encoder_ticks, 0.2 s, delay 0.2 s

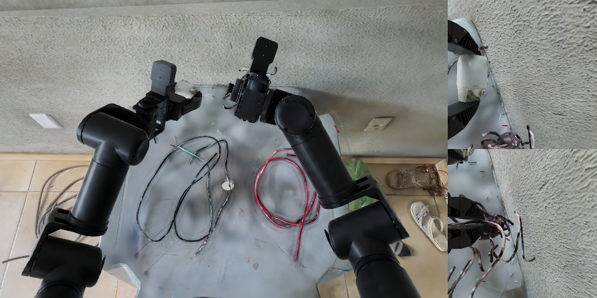R joints -52 -7 34 -75 -93 43 -73, 644 -46 145, 62 3 -79, -21 -96 -20, 6. L joints -38 18 -23 -91 29 60 0, 668 114 108, 75 -34 -57, -41 -91 0, 66. Camera 156 17 848, 40 -1 -91, 0 -100 1
1453,1966,2430,1194,991,2534,1215,6,1615,2253,1782,1017,2378,2726,2049,66

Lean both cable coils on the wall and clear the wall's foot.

1491,1917,2421,1102,939,2593,1205,0,1617,2220,1847,943,2429,2876,2127,26
